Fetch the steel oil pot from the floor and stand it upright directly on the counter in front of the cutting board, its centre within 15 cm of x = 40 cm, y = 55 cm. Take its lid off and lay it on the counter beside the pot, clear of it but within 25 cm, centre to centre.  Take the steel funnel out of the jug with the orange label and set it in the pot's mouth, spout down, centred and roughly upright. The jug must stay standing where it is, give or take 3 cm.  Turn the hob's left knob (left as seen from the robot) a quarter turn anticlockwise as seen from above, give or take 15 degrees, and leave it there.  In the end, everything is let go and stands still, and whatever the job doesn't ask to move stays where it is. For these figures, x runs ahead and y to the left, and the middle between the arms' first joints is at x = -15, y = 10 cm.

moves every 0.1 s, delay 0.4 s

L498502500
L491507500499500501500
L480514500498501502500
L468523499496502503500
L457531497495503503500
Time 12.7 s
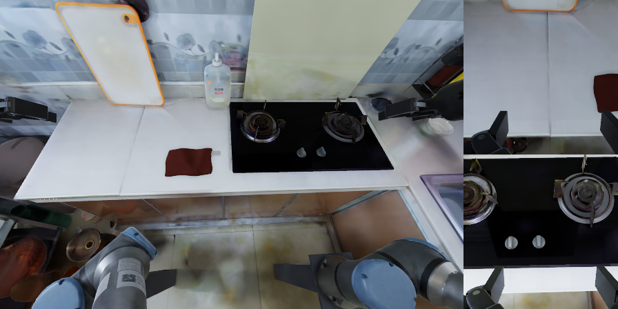C559 R612589335498588548600500503087 L391586321498587549600500505088

L449539493494503503500
L443545488494503503500
L439551481493504503500
L436556474493505503500
L436561467492506502500
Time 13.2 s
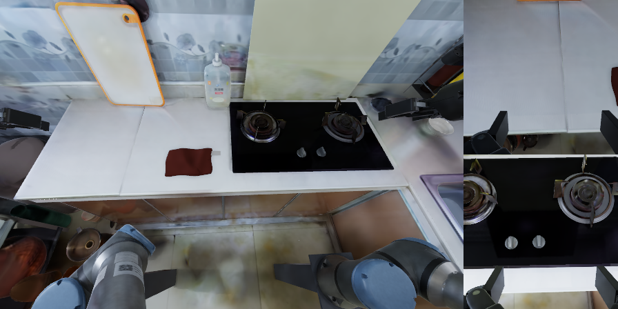C559 R612589335498588548600500503087 L376597320496589545600504501088

L438565459492506501500
L443567452493507500500
L448569445494507500500
L456569441495508499500
L465569437495508498500
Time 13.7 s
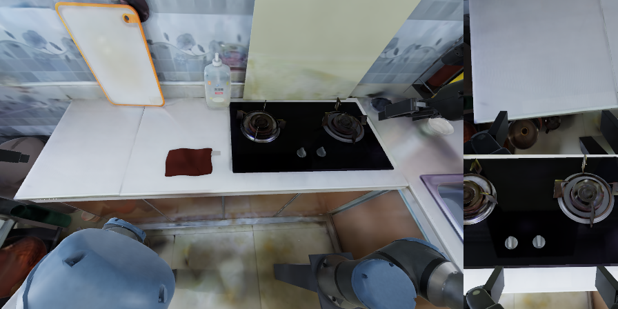C559 R612589335498588548600500503087 L348622308495594534599508492088

L475567436496509497500
L484565436497508497500
L492561438499508497500
L500557442500508497500
L507552447501508497500
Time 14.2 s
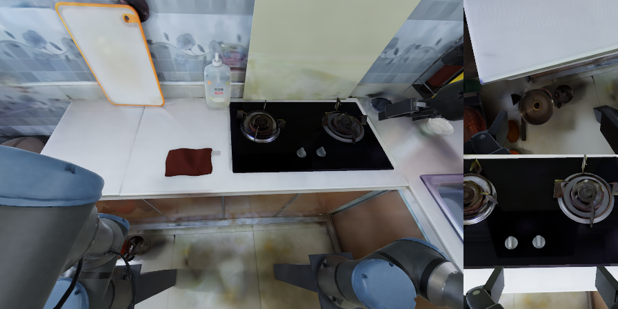C559 R612589335498588548600500503087 L329653281501596527598505480088

L512548453502508497500
L515542459503507497500
L517537466503506497500
L518531472503505498500
L517526478503505499500
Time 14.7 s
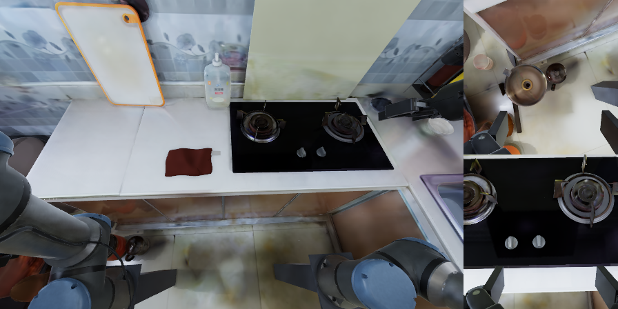C559 R612589335498588548600500503087 L329679256508596526594501467088

L514520483503504499500
L511514489502503499500
L507508493
L504504498
hold
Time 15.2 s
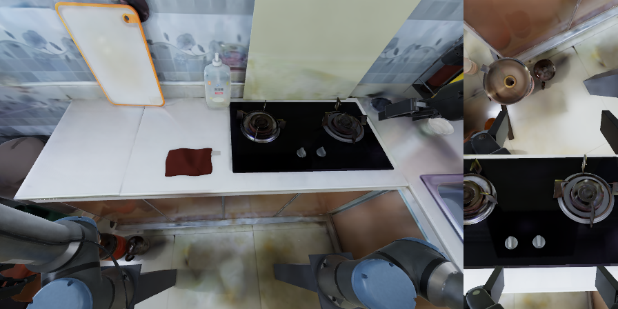C559 R612589335498588548600500503087 L336692244513594530591500459088

hold
hold
hold
L499501499
L495502497501500500500
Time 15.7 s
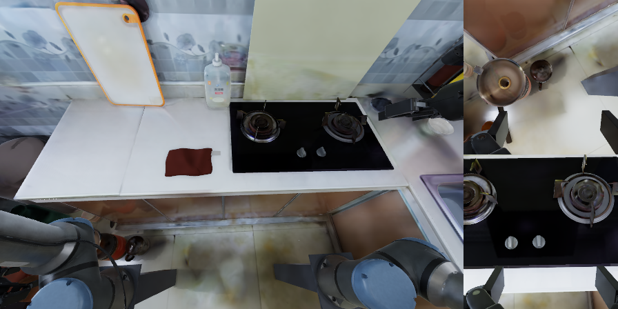C559 R612589335498588548600500503087 L338694242514594531591500458088

L490505494
L483508490502498500500
L478512487
L473516483502497500500
L470522481502498500500
L468528479503497499500
L466535477503497499500
L465542475503496499500
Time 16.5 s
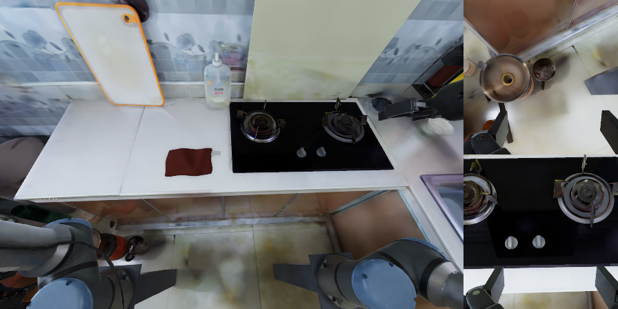C559 R612589335498588548600500503087 L331699238514593533592500460088

L466550475503496500500
L469558475503496500500
L472566476503496500500
L476573478503496499500
L481580481504496499500
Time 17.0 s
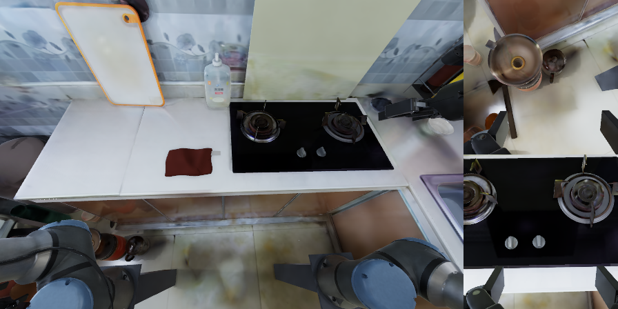C559 R612589335498588548600500503087 L316715227514592538594501465088

L487586484504496499500
L494591489504496500500
L501593494504495500500
L509595500504495500500
L515595506504495500500
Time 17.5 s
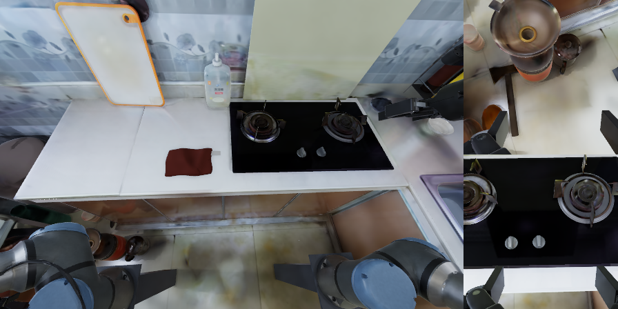C559 R612589335498588548600500503087 L306749218512589543596501470088

L522593513504496500500
L528590518504496500500
L533586523504496499500
L536580528503496499500
L538573531503496500500
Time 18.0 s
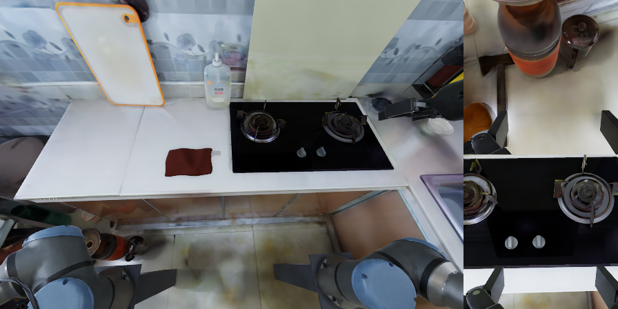C559 R612589335498588548600500503087 L310792218509587549597503478088

L539565534503496500500
L539557534503497500500
L536549534502497500500
L534541532502497500500
L529534529502497500500
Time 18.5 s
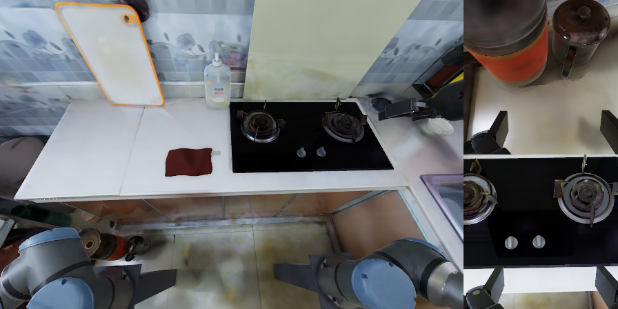C559 R612589335498588548600500503087 L327827231506584554599503484088

L524526524
L517518518
L510510511
L504505505
hold
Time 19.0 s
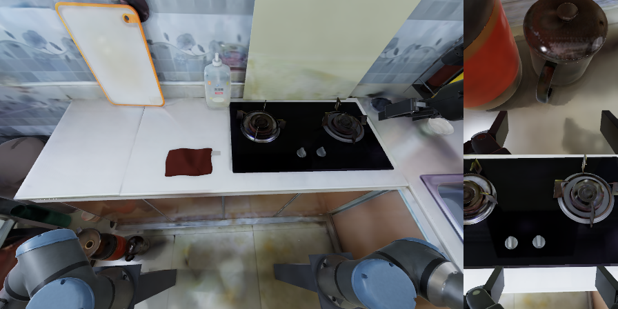C559 R612589335498588548600500503087 L341846245505582557599503488088

hold
hold
hold
L500505502
L500509505
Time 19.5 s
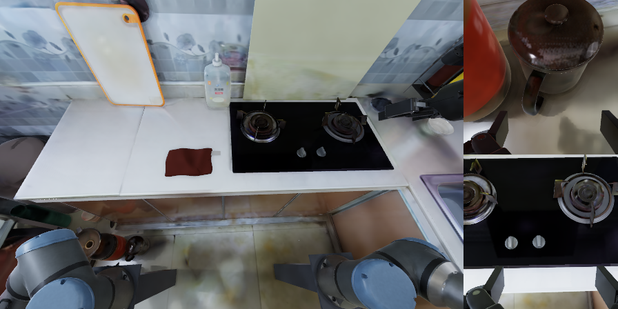C559 R612589335498588548600500503087 L344848248504582557599503488088

L500512508
L500512508
L501512508
L501513508
L501512508
L500512508
L500507505
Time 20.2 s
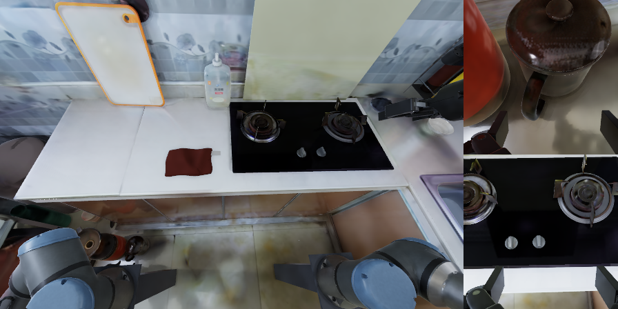C559 R612589335498588548600500503087 L344853250504582557599503488088

L500507505
L501507505
L501507505
L501506505
L500506504
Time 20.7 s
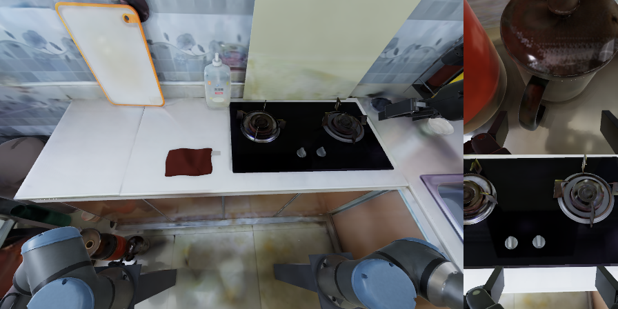C559 R612589335498588548600500503087 L344857253504582557599503488088

L500506505
L502502502501499500493
L504499499501499500493
L504498498500500500493
L505498497496502500489
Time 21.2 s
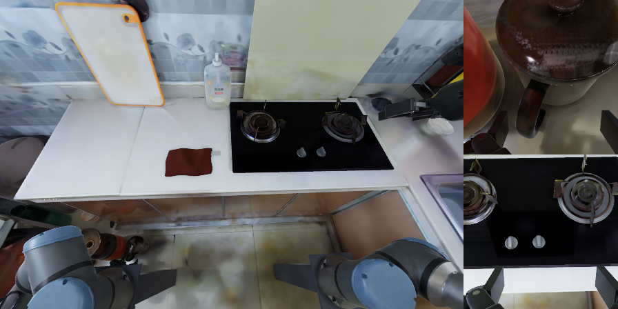C559 R612589335498588548600500503087 L344861255504582557599503488088

L505497495493503500490
L505495493491503500478
L503495493490503500488
L503496495490503500476
L503496496490503500487
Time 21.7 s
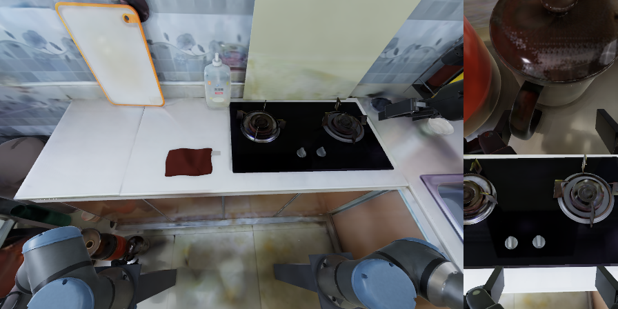C559 R612589335498588548600500503087 L346860255505584554599503487071

L503497497492503500477
L502498497494502500488
L501499498495502500490
L501498498495501500500
L501498499496501500500
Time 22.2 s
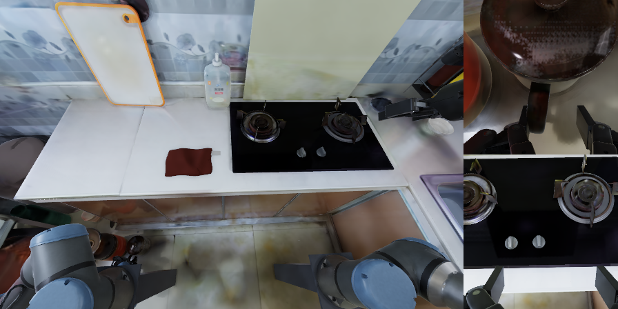C559 R612589335498588548600500503087 L348858253507591541598501482046

L500499498
hold
hold
hold
L498500505500501501500
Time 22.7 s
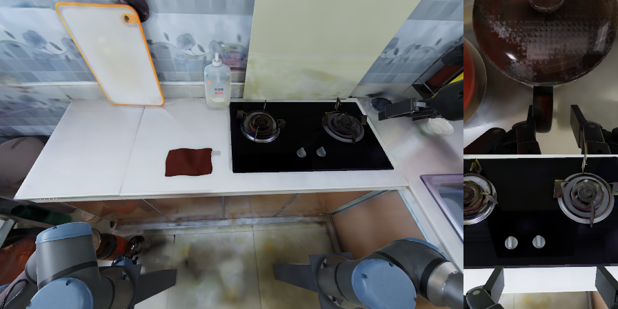C559 R612589335498588548600500503087 L349858253507593535598500480035

L497500510499502501500
L497500510
L497501510
L495501509499501500500
L495501509
L497500504499501500465
L499500500500500500465
L499500499500500500465
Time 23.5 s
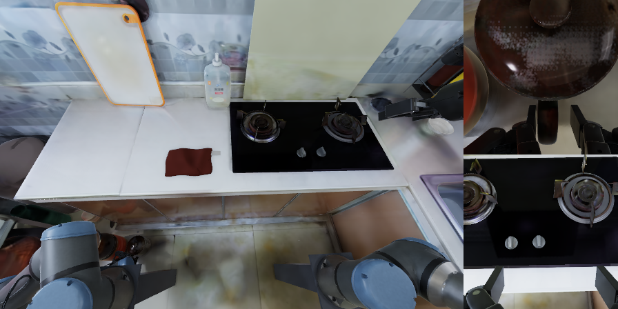C559 R612589335498588548600500503087 L348858257508594534598500478035

L500500499500500500482
L500500500500500500488
L500500500500500500488
L500500500500500500488
hold
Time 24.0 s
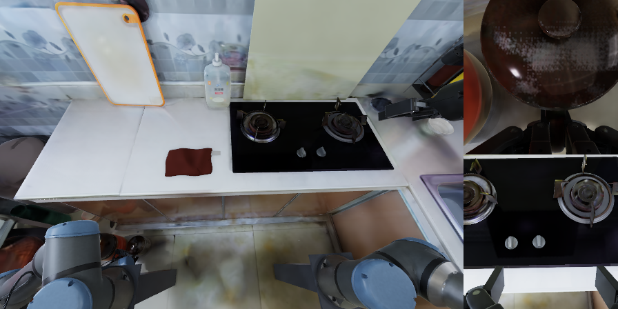C559 R612589335498588548600500503087 L347858258508594533597500477013

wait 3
L500491499
L501481498
L502474496
L502474493
L502484495
L501493497
hold
hold
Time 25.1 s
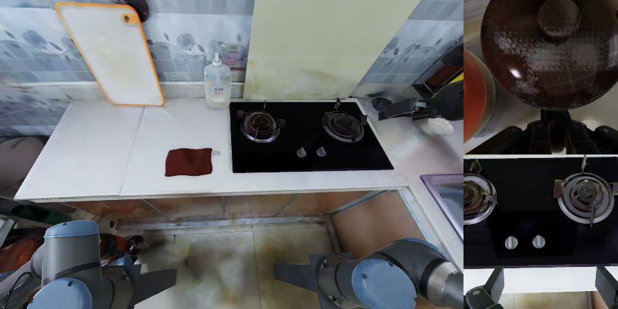C559 R612589335498588548600500503087 L348851256508594533597500477013

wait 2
L500491496
L501482491
L500466482
L499457476
L498447471
L499444470
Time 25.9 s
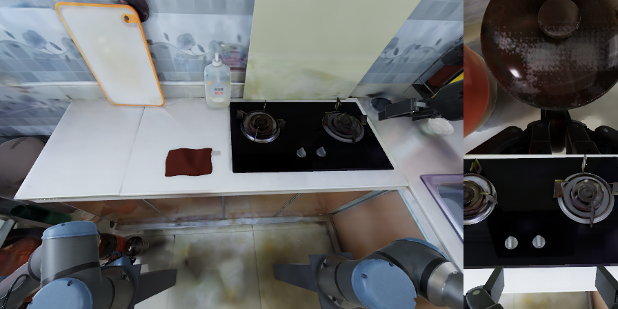C559 R612589335498588548600500503087 L349846254508594533597500477012

L498442470
L498441471
L496440474
L495439476
L494438479
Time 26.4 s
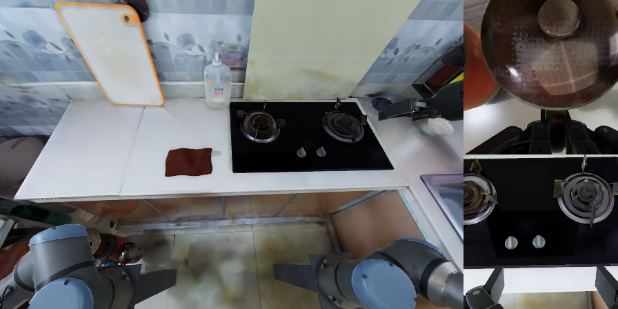C559 R612589335498588548600500503087 L348821241508594533597500477012

L493437481
L492437484
L491437487
L491436489
L490436491
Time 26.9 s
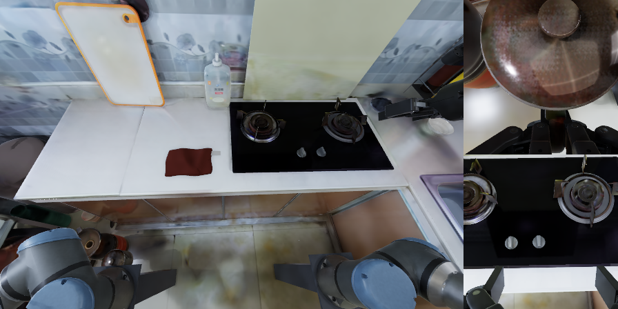C559 R612589335498588548600500503087 L346796232508594533597500477012

L490435493
L490435496
L490435500
L489436503
L489436506
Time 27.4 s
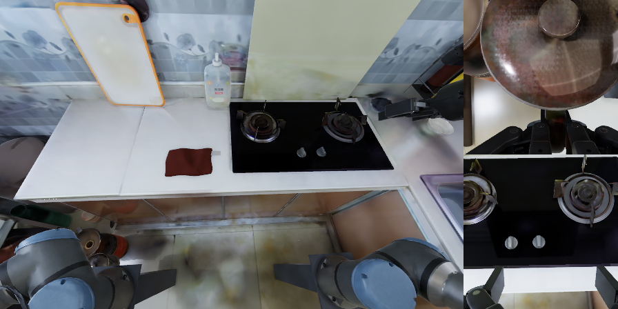C559 R612589335498588548600500503087 L342768227508594533597500477012

L489436509
L489436512
L489437515
L489438517
L490438519
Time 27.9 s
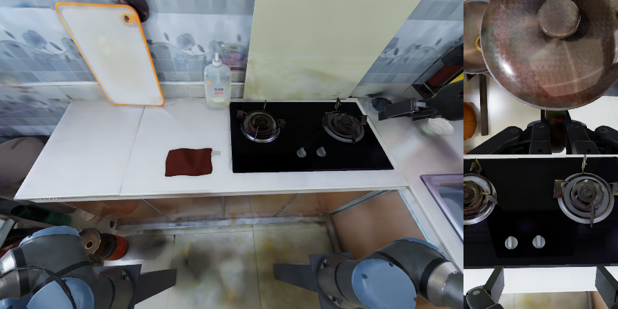C559 R612589335498588548600500503087 L337738228508594533597499477012

L489438519
L488438519
L488438519
L488438519
L489438519
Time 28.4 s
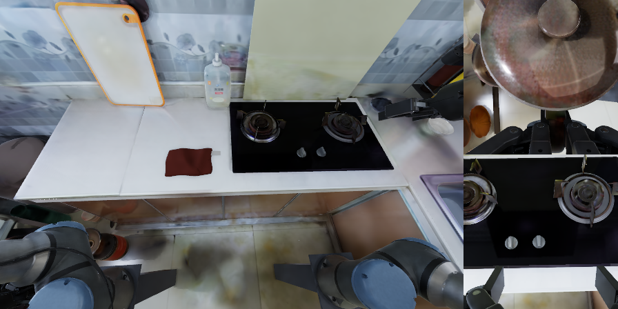C559 R612589335498588548600500503087 L333710236508594533597499477012

L489438519
L489438519
L489438519
L491439521
L494439524
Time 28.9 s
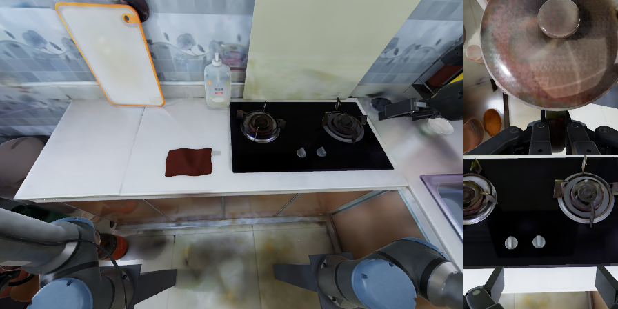C559 R612589335498588548600500503087 L328682244508594533597499477012

L499441528
L503442531
L510446535
L513448538
L516457537
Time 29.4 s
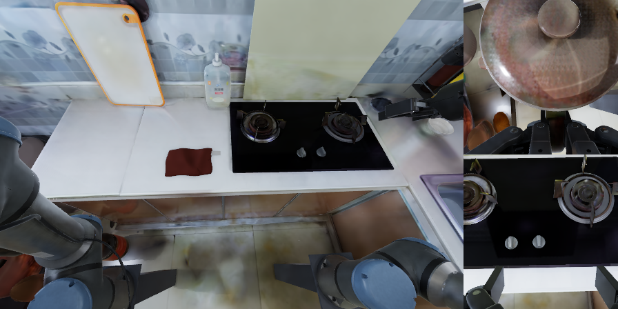C559 R612589335498588548600500503087 L325652255508594533597499477012

L516462534
L515472527
L512476522
L506488512
L502494506
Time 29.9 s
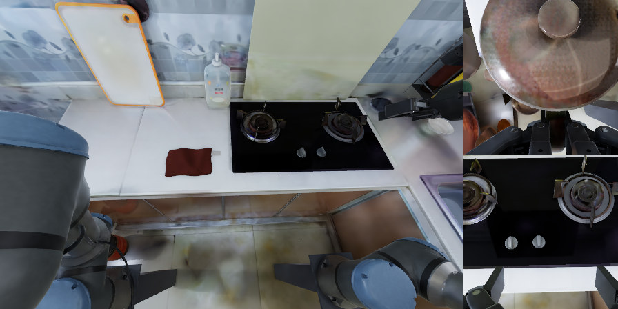C559 R612589335498588548600500503087 L331632271508594533597499477012

hold
hold
L499501504
L499505513
L499512526499500500490
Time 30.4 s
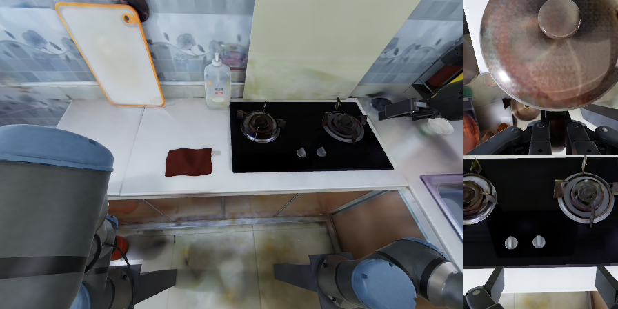C559 R612589335498588548600500503087 L334628275508594533597499477012

L501519541498501500490
L504525554497501500490
L511529565
L520532573498500501490
L531533578
L542534579
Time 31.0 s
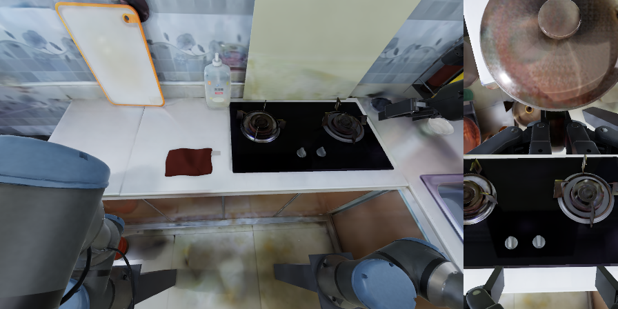C559 R612589335498588548600500503087 L333633288508595531597500477012

L551533576501499500490
L557531569502499499490
L559527559
L555523547502500499490
L545517534
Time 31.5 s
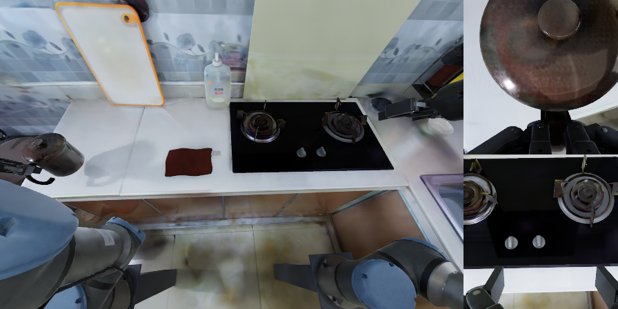C559 R612589335498588548600500503087 L348648323507595530597501477012

L529511519
L513505508
L503502501
hold
hold
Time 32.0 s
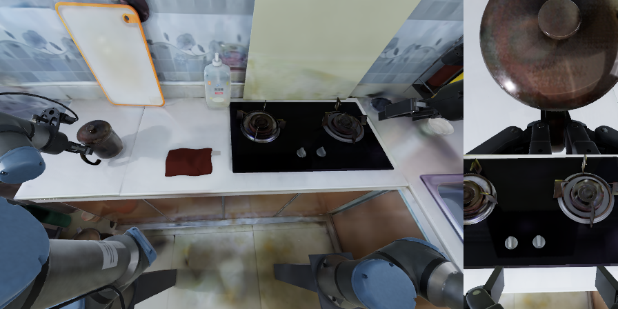C559 R612589335498588548600500503087 L370657343507594533597500477013

hold
L500502500
L500503500
L500503500
L500503500
hold
L500502500
L500502500
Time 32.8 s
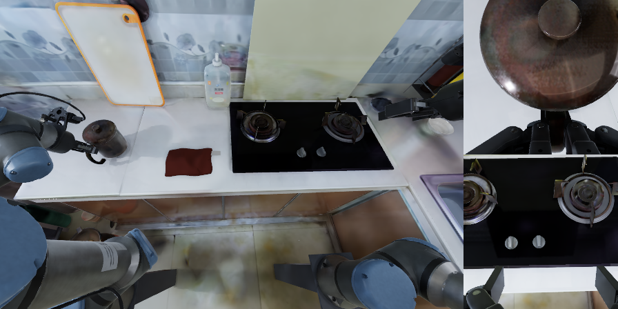C559 R612589335498588548600500503087 L371658344507594533597500477013

L500503500
L501503500
L500503500
L500503500
L500503500
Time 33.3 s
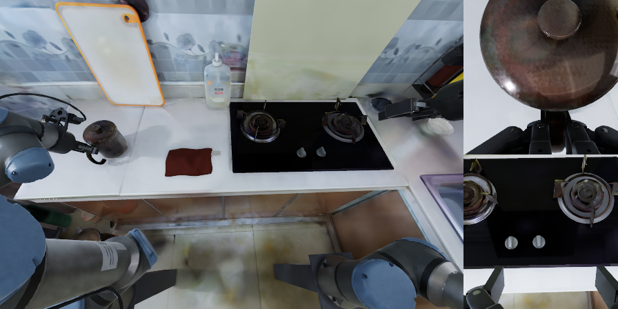C559 R612589335498588548600500503087 L371659344507594533597500477013

L500503500
L500502499
L500502499
L500502499
L500503500
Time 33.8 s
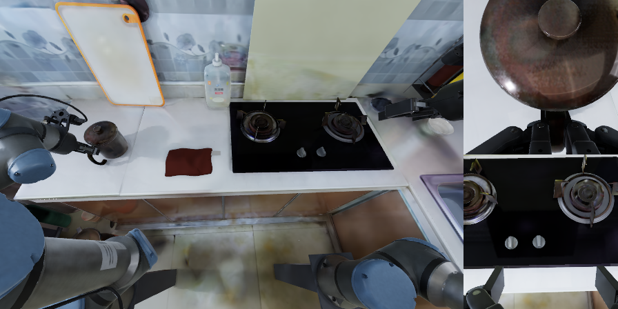C559 R612589335498588548600500503087 L371660344507594533597500477013

L500500500
hold
hold
hold
L500500500500500500532
